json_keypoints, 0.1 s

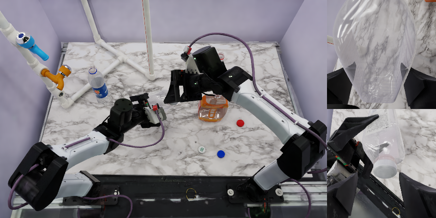R 277 -5 242, 31 67 -67, 39 -74 -55, 70. L 312 81 144, 67 -68 -31, -67 -37 -64, 77. Camera -168 40 957, 49 -1 -87, -1 -100 0
{"right": {"points": [239.3, -85.3, 322.8, 259.5, 28.2, 266.8, 294.1, -38.2, 217.0]}, "left": {"points": [231.6, 162.7, 180.6, 278.9, 63.0, 112.8, 344.4, 99.5, 174.6]}}

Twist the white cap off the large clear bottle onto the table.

{"right": {"points": [244.8, -82.2, 308.4, 263.9, 30.1, 249.6, 297.8, -37.7, 200.4]}, "left": {"points": [231.6, 162.7, 180.6, 292.5, 70.6, 125.8, 330.8, 91.9, 161.8]}}
